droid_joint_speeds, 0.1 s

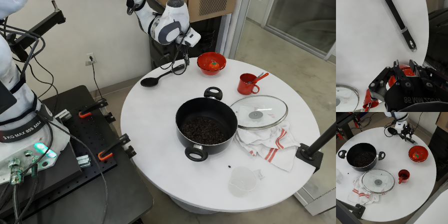R joints 23 63 -6 -87 20 168 35, 718 214 99, 30 10 -95, 49 84 24, 38. Camera 141 -474 690, 36 56 -75, 82 -56 -3

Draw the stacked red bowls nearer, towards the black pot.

[-0.07, 0.00, -0.04, 0.02, 0.56, 0.20, 0.75, 0.59]
